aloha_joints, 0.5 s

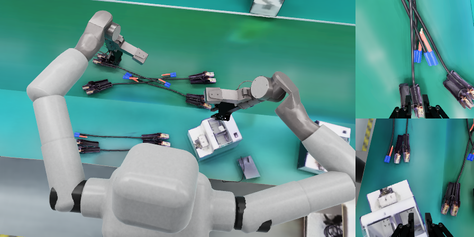R joints 103 68 -103 -113 40 28 66, 340 -150 217, -6 50 -86, 99 12 1, 17. L joints -96 23 126 -47 -24 -2 -70, 576 264 93, 2 5 -100, -94 33 0, 17. Camera -16 -40 1217, 31 2 -95, 10 -99 1
[-1.678, 0.399, 2.199, -0.812, -0.424, -0.043, -1.223, 0.25, 1.795, 1.192, -1.794, -1.978, 0.705, 0.491, 1.153, 0.25]

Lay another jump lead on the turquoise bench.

[-1.664, 0.365, 2.241, -0.766, -0.472, -0.039, -1.204, 0.26, 1.795, 1.192, -1.794, -1.978, 0.705, 0.490, 1.153, 0.25]
